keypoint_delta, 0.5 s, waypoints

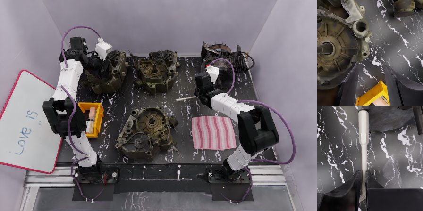R 222 846 598, 16 60 79, 96 9 -26, 8. L -270 749 635, 42 74 52, 77 0 -63, 40. Camera 949, 0 86 51, 100 0 0

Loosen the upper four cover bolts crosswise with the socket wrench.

R490500503526499495511493499 L500500500504500497497500503
